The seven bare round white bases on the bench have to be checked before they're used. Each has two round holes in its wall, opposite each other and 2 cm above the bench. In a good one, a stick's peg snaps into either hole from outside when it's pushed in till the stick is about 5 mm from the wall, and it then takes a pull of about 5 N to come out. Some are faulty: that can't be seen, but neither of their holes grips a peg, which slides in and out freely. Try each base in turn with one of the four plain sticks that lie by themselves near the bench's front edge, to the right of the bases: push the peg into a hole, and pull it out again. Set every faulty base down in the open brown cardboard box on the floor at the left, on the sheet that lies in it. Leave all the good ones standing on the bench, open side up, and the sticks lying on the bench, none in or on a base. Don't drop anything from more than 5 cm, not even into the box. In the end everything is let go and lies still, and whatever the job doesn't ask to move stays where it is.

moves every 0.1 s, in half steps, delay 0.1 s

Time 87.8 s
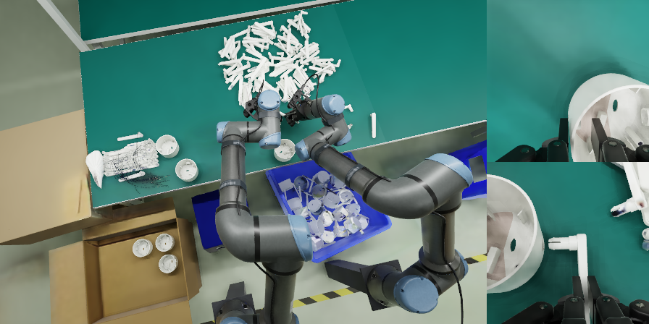C575 R554804384457587526551500586007 L531799366504600506555493583021

R484500470
R483500468
R485500472
R490500482
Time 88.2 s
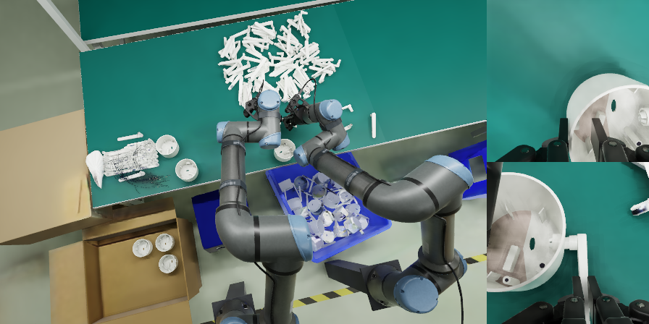C575 R552804379457587526551500586007 L531799366504600506555493583021

R493500490
R495500496
R496500497
R496500497
R496500497
R496500497
R496500497
R496500497
R496500497
R496500497
R496500497
R496500497
R496500497
R496500497
R499500503
R502500508
R510500519
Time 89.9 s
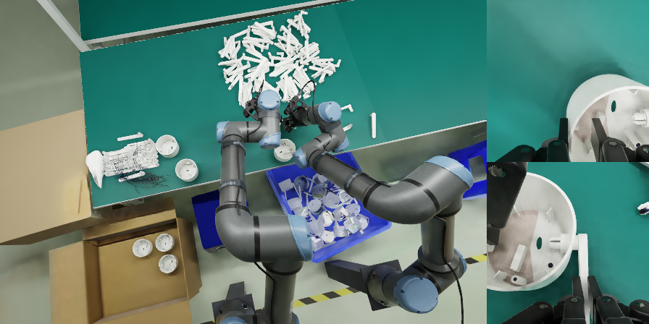C575 R551803379457587526551500586007 L531799366504600506555493583021

R519504531
R525504539
R525504541
R523504535
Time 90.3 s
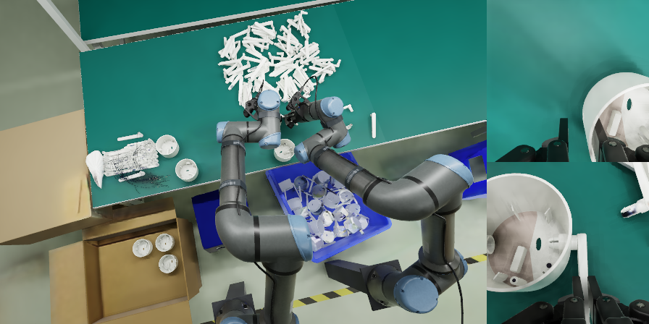C575 R554803384457587526551500586007 L531799367504600506555493583021

R521504530
R512504514
R507504508
R503506501
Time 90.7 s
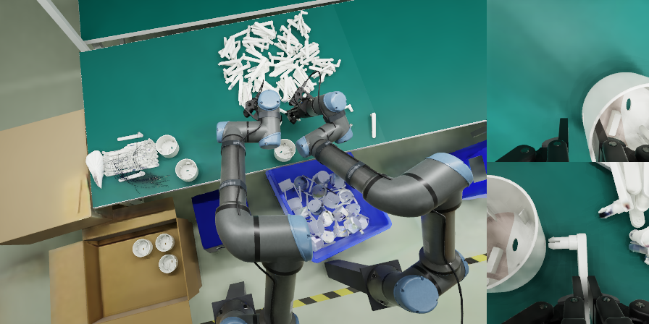C575 R557803388457587526551500586007 L531799366504600506555493583021

R503506501
R503504501
R503504501
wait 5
L503500505500500500480
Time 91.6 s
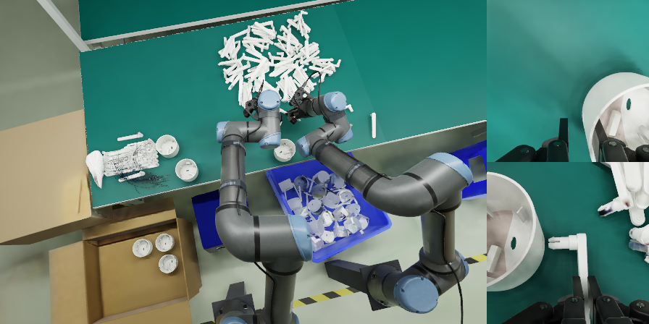C575 R557804388457587526551500586007 L531799366504600506555493583021

L507500510500500500480
L506498511500500500480
L502494508500500500495
L470484498500510500495
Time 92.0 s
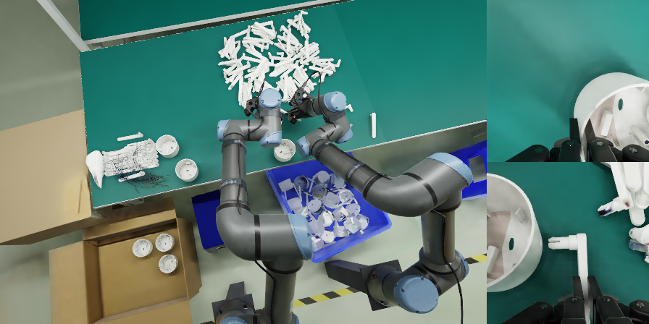C575 R557804388457587526551500586007 L532799368504600506555493583005

L441478491500522500495
L389480476500538500495
L362486472502548499495
L339492467502554499495
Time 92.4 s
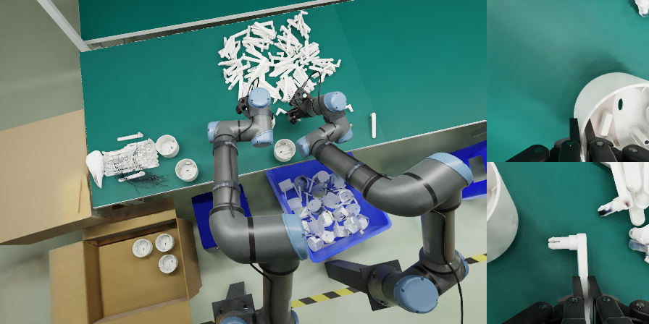C575 R557804388457587526551500586007 L516796365505600504570494571005

L338494469502556499495
L350498470500552500495
L362502472500550500496
L406510482500534500496
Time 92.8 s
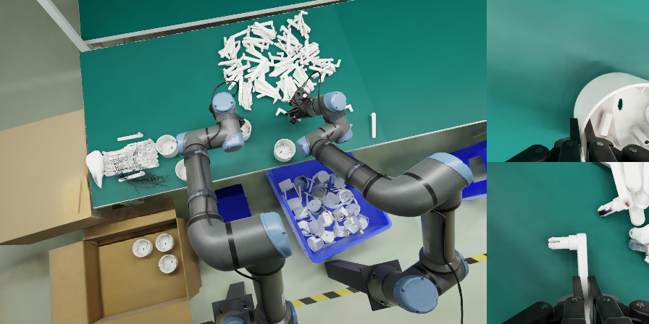C575 R557804388457587526551500586007 L489797359506600503590493544005

L441516488500522500496
L480514497500506500496
L489514497
L497506499500500500520
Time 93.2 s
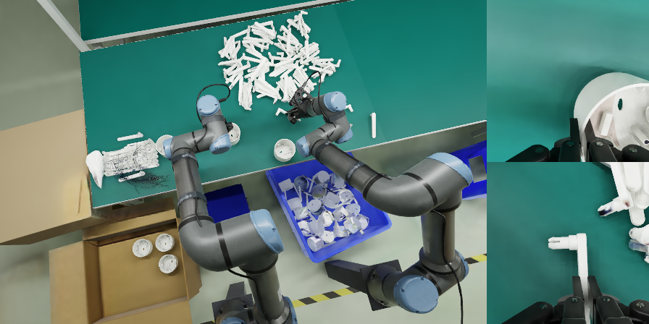C575 R557804388457587526551500586007 L481799358507600502593493535005

L499504498500500500520
L497500499500500500520
L497500499500500500508
hold
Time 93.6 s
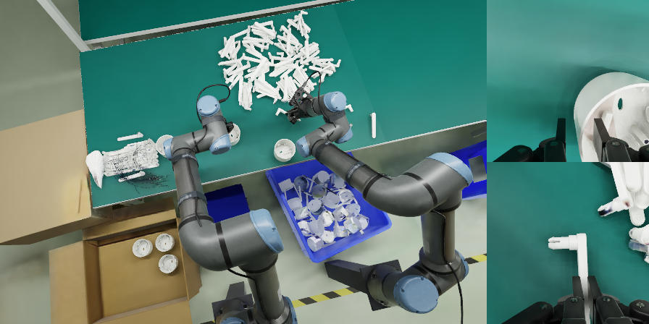C575 R557804388457587526551500586007 L481799358507600502593493535025

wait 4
L500482500
L500466500
L521438498502512499500
L540426499502524499500
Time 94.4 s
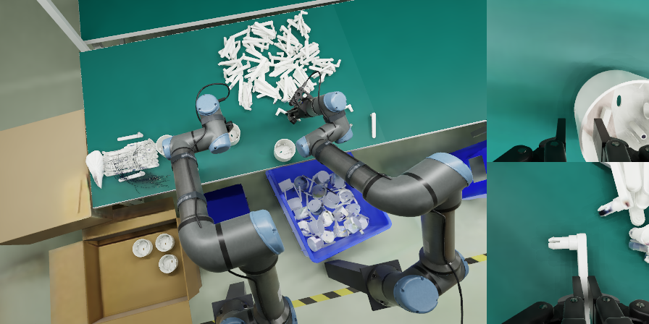C575 R557804388457587526551500586007 L481795358507600502594493534025

L592438493502554499500
L624462490500576500500
L657486483500596500500
L660492481500598500500
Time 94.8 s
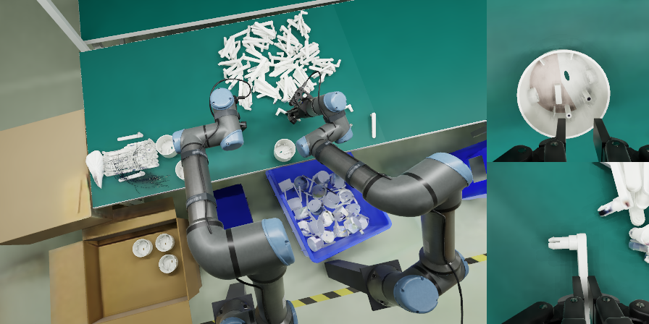C575 R557804388457587526551500586007 L501787356507600499599492492025

L664494484503600501500
L664492484503600501500
L653494485500596500500
L643496486500588500500
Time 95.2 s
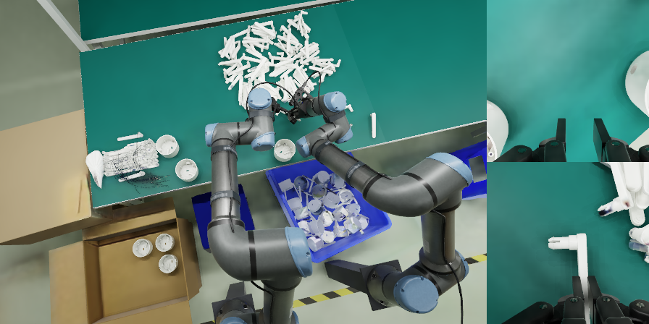C575 R557804388457587526551500586007 L531786353505600496576493435025

L599500490500562500500
L567500493500540500500
L526502497498516501500
L513502500500506500500
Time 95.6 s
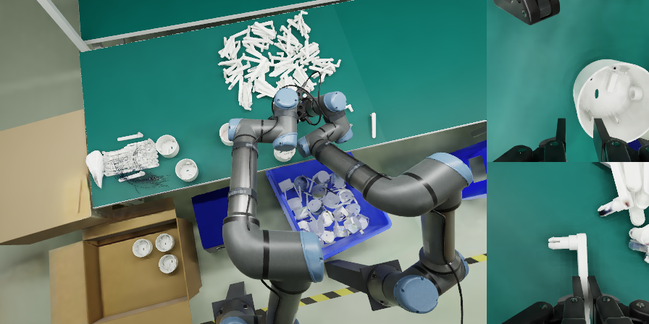C575 R557804388457587526551500586007 L545786351504600494552493415025

hold
hold
hold
hold
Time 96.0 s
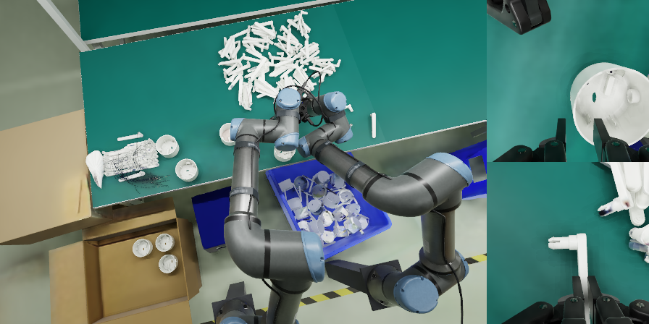C575 R557804388457587526551500586007 L545786351504600494553493415025

hold
L503510501
L505524502500498500500
L507552501
L509572500498496501500
L506568499
L504552500
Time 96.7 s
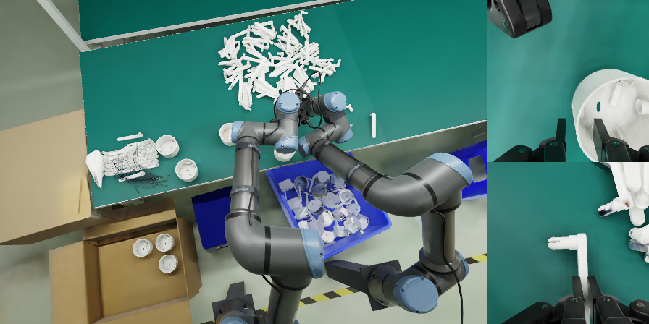C575 R557804388457587526551500586007 L546796352504600494555493417025

L502530499
L502518499
L501506497500500500476
L501506497500500500476
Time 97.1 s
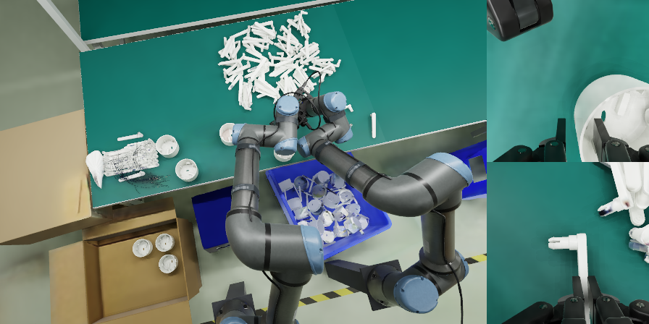C575 R557804388457587526551500586007 L546799352504600494555493417024

L499500498500500500476
L499490503500498500493
L490482507500480500495
L480474513500460500495
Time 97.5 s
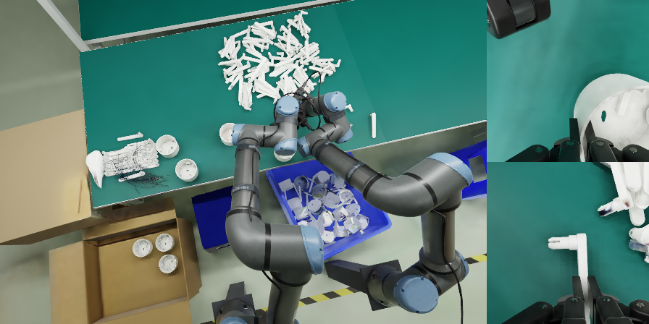C575 R557804388457587526551500586007 L546798352504600494557493418005

L463478520500430500495
L456486524500414500495
L454494525502402499495
L459496525502400499495
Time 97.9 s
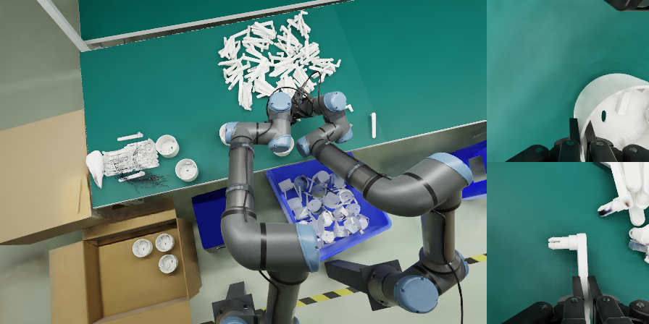C575 R557804388457587526551500586007 L539796356506600496589493455005

L464498522500400500495
L468498520500400500495
L475498520500400500495
L476502520500398500495
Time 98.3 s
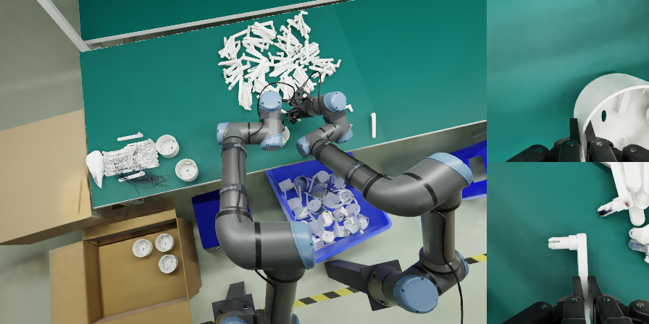C575 R557804388457587526551500586007 L533796359507600501598493517005

L485498522500398500495
L488502525500400500495
L493508524500414500495
L496514522500428500495
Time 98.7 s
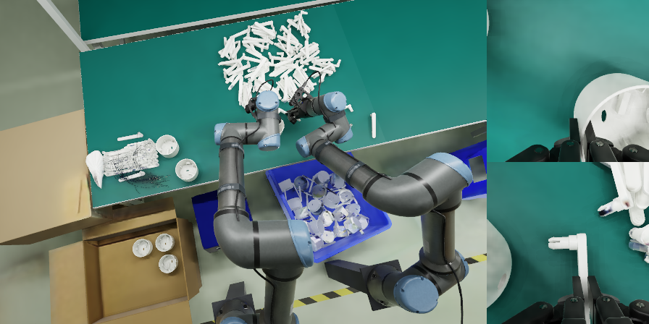C575 R557804388457587526551500586007 L531795363505600505570493571005

R498500496 L499520514500458500495
R494500494 L501522506500478500495
R492500489 L502518504500496500516
R488498486 L503512505500498500516
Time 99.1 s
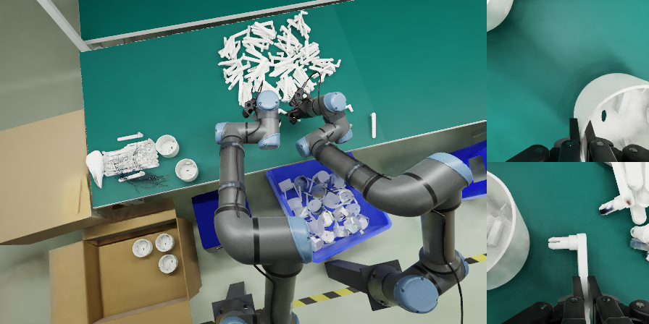C575 R556804387457587526551500586007 L531798365504600506554493584005

R492496489 L507506508500500500516
R493496492 L505502509
R496494497 L505502504
R496496497
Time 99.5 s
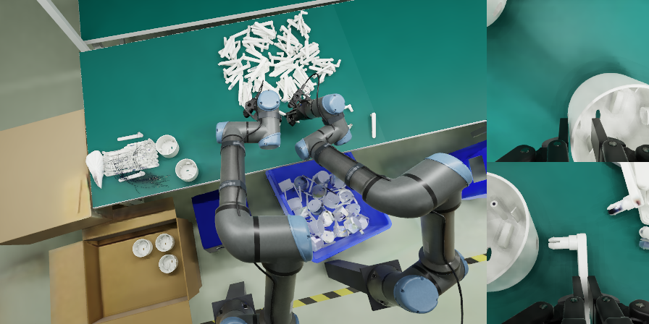C575 R555804386457587526551500586007 L531799367504600506554493584021

R497496499
R497496499
hold
hold
